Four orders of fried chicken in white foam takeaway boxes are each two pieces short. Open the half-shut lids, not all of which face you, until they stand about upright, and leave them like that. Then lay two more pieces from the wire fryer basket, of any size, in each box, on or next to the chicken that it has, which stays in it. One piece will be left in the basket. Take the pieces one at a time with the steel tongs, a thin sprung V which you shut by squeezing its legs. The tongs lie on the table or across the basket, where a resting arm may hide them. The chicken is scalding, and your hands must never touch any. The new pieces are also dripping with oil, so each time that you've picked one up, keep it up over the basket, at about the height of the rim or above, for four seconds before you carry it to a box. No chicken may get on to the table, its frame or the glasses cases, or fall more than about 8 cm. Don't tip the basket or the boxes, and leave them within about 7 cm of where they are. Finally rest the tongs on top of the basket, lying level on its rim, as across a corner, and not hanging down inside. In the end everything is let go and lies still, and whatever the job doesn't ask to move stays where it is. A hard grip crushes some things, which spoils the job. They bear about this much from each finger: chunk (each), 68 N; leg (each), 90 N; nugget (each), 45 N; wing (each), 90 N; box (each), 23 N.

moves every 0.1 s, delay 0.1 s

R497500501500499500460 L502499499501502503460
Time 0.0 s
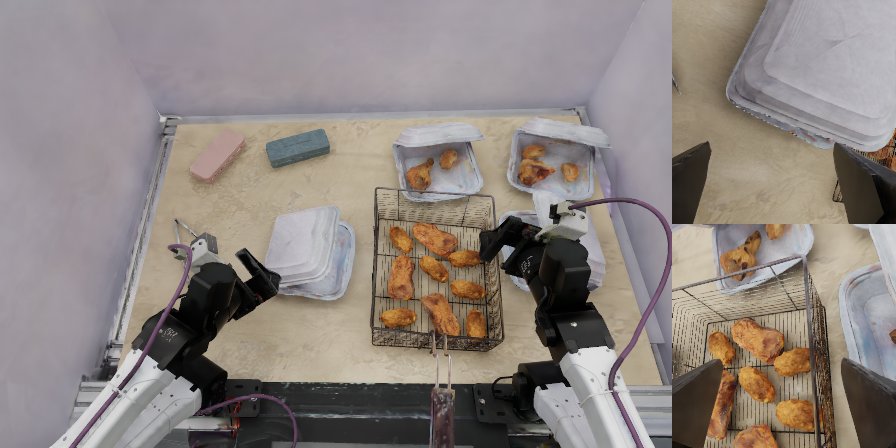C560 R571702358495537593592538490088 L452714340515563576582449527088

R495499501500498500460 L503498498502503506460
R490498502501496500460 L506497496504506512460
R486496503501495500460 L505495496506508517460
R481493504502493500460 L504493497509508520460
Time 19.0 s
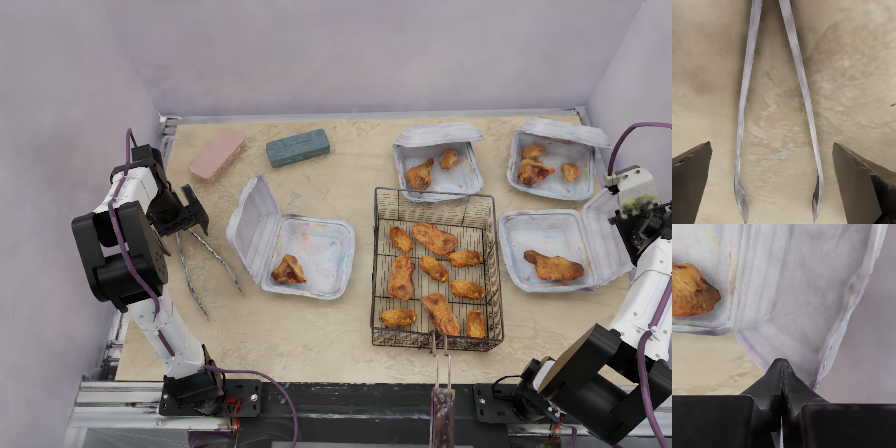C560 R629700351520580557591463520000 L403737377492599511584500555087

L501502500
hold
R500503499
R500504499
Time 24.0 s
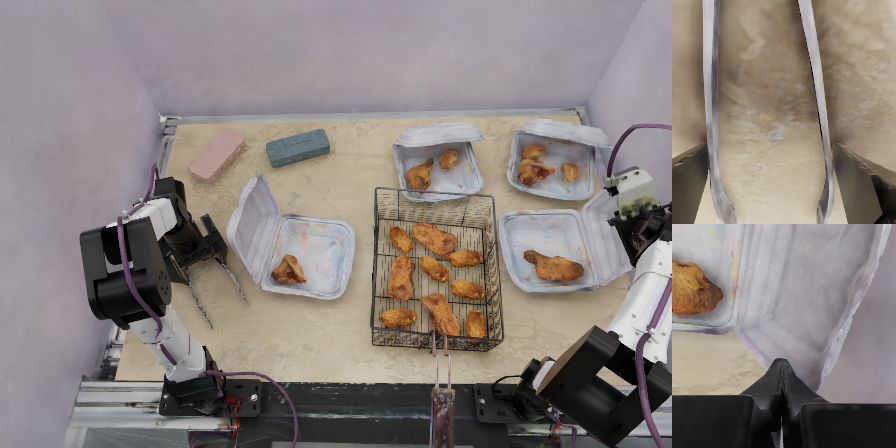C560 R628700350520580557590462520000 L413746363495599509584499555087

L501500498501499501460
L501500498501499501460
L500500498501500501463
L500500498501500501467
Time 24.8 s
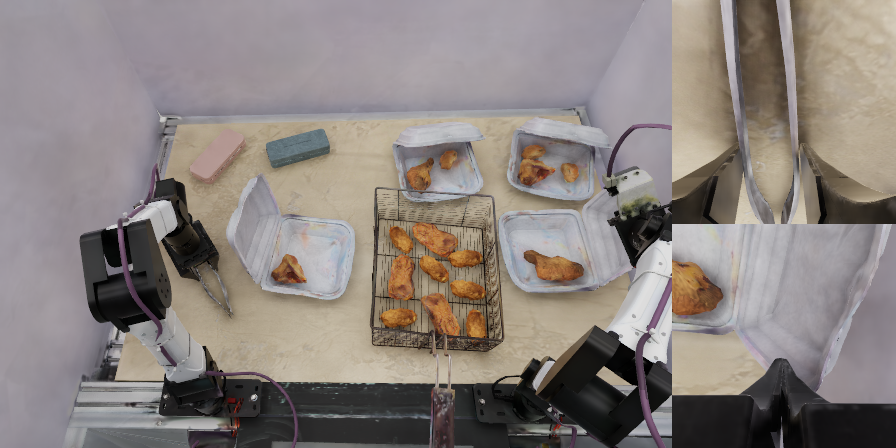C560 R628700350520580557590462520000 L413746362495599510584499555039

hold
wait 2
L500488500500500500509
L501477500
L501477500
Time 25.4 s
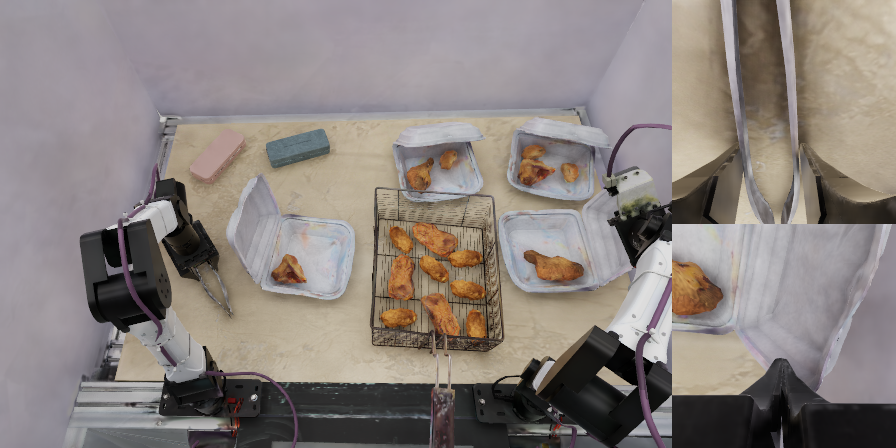C560 R628700350520580557590462520000 L413746362494599510584500555040

L500478503
L499481508
L498484510
L498485511503500500500
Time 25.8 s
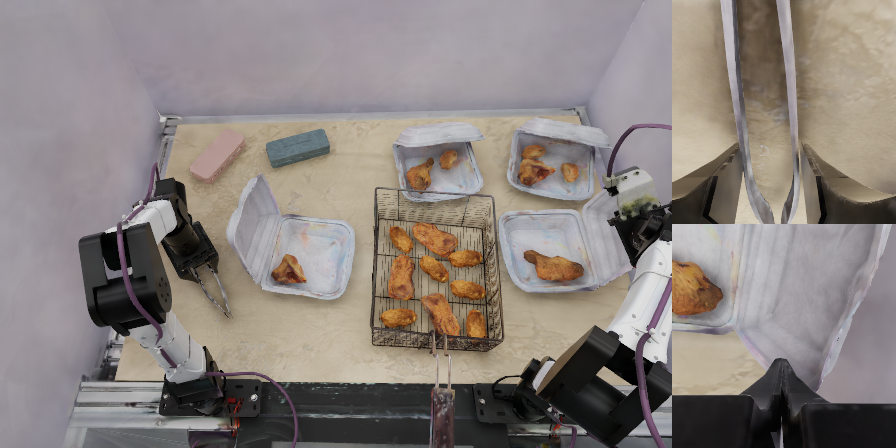C560 R628700350520580557590462520000 L414744360495600507584501555040

L498486511503500500500
L498488510503500500500
L499492505
L500496501
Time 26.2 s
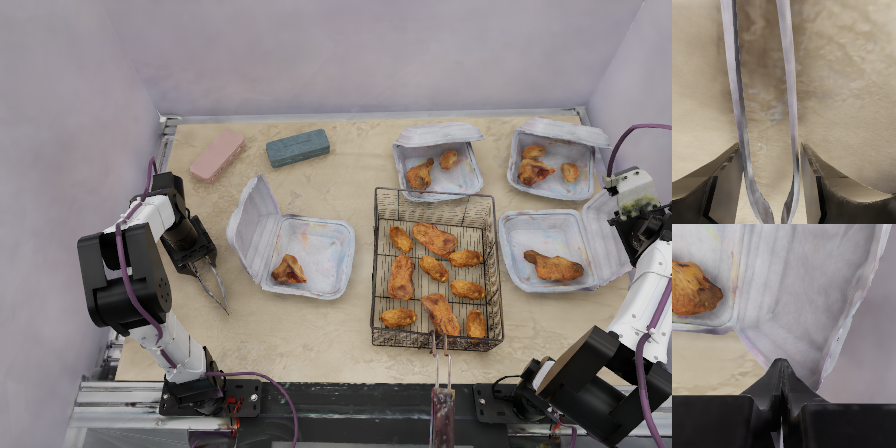C560 R628700350520580557590462520000 L413741363494599510584500555040

hold
hold
hold
hold
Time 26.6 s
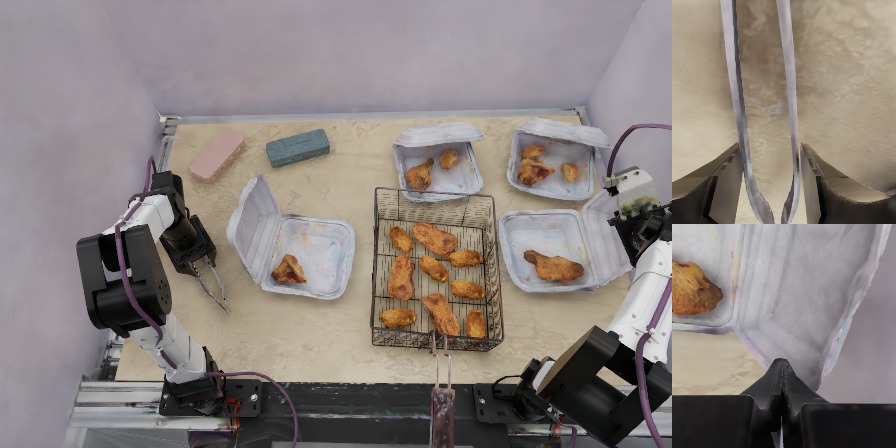C560 R628700350520580557590462520000 L413741362494599509584500555040

hold
R490499502 L500490501501500499490
R481498503 L500480500
R469500511502499501500 L500469497503503498490
R460501518506499502500 L502463493505505496490
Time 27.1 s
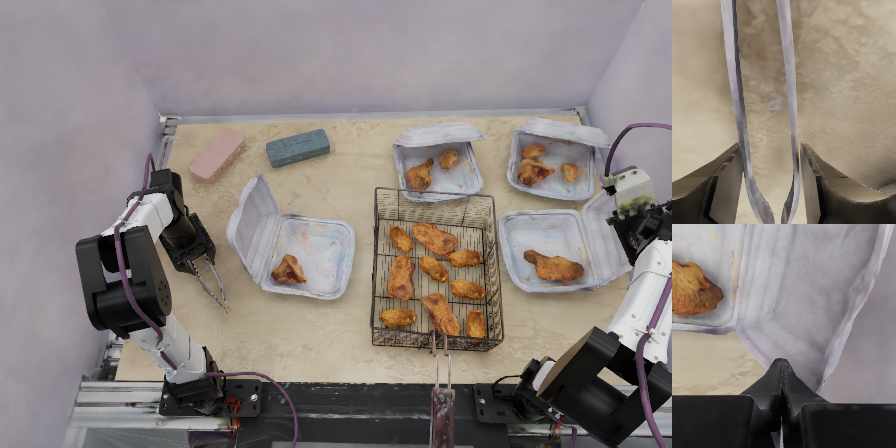C560 R627700351521580557590462521000 L413738363494599510584499555039

R463506526509499504500 L503462486506508493490
R471508534512501505500 L504462482507510491490
R478508540513501505500 L505464480507512490490
R482508546514501505500 L507464480508514489490
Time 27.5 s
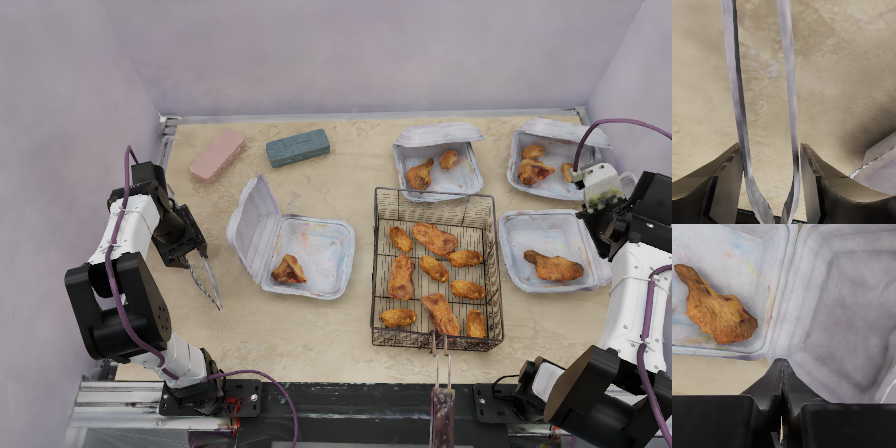C560 R616702358516577562590463523000 L414725360500598519586491551039

R483510550515500505500 L509464480508515489490
R485510551516500505500 L510464480509515488490
R489505539513500503500 L510476486506513491490
R490502540514500503500 L511476486507513490490
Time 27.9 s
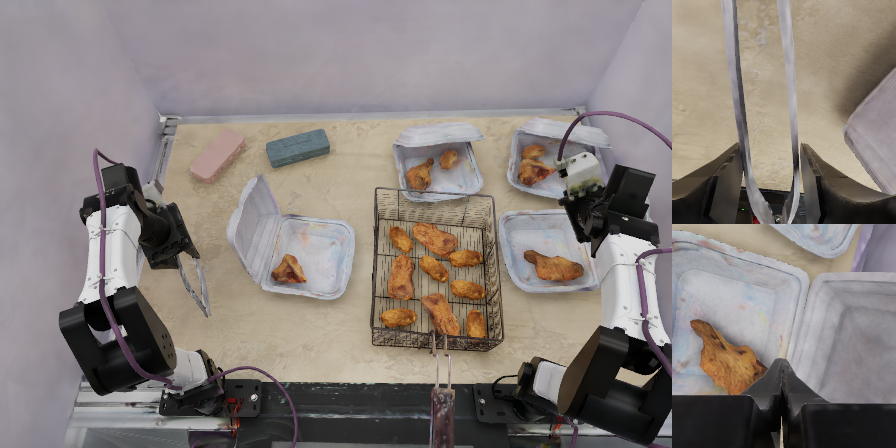C560 R611707370511572569591465522000 L414713355510595528589479541039

R489502543515499504500 L513476486507514490490
R485506549516498505500 L513470484509514488490
R487506538512498504500 L511475488508512491490
R486503540513497505500 L514475489509513490490
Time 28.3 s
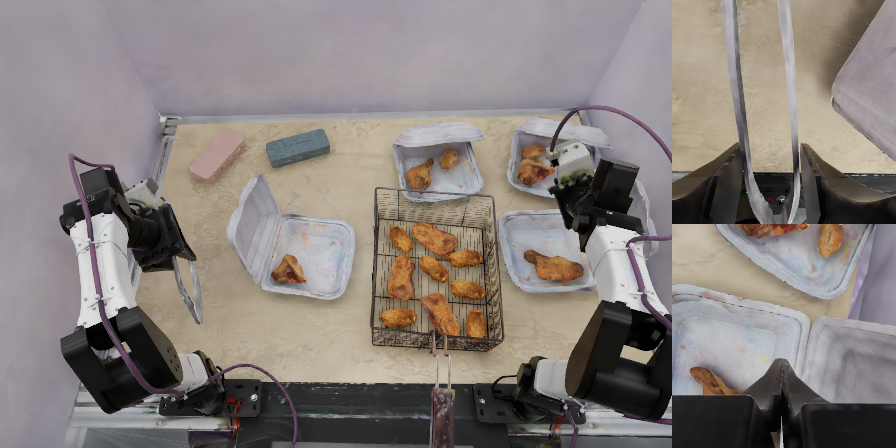C560 R609710381509565575592465519000 L416705351520592533590470531039

R487500544515497505500 L518476488509514489490
R485502550516496505500 L519473487510514487490
R486504553515495505500 L524467487513516486490
R489500555515495505500 L530464487515518484490
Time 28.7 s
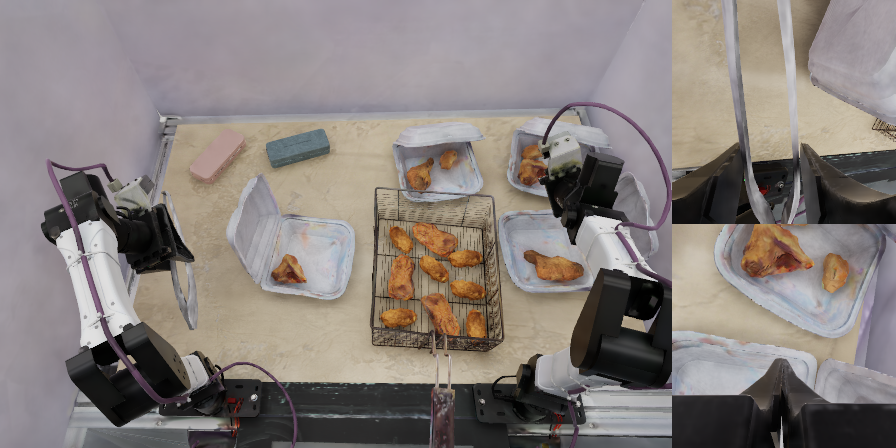C560 R607716393506559580592467518000 L419696346531586540590460518039

R492491547515496504500 L528472490513516486490
R498483551514497503500 L533474492513517485490
R501479553513497502500 L537476494514517484490
R501479549511498501500 L533478497512515486490
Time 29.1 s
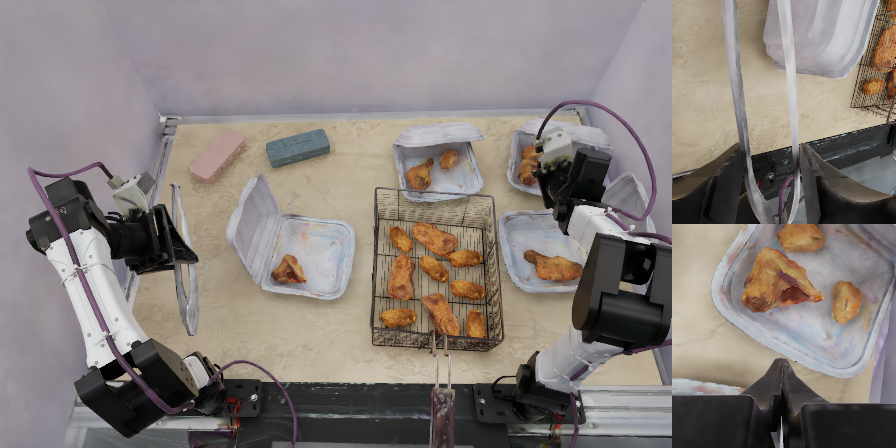C560 R608720402503556583593468518000 L425689343543579544587451503039

R503483547509498501500 L539478499514516485490
R504486544507498502500 L544478501516517483490
R502484537506498502500 L538483503513515485490
R502476535507497503500 L540486504514515484490
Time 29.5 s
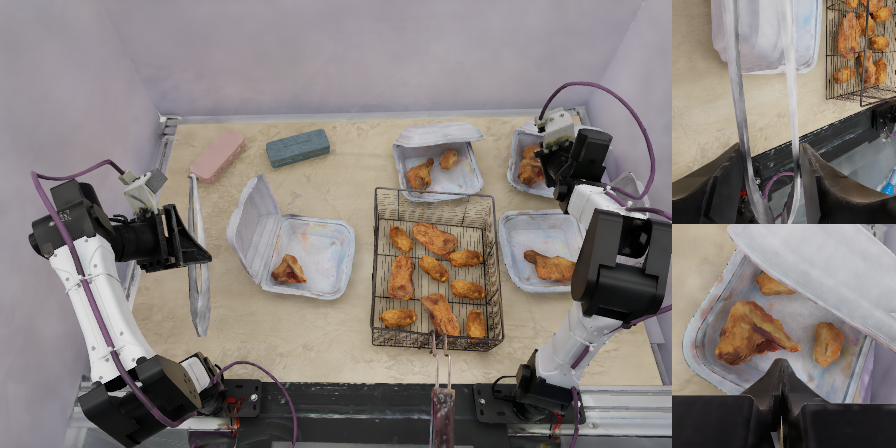C560 R611719416503552586593467517000 L435683341556569546582444486039

R501469531506497504500 L543491506513515483490
R500469527506497504500 L537496508511513484490
R504470530505497505500 L539495510512513483490
R506475530503497506500 L539495514513512483490
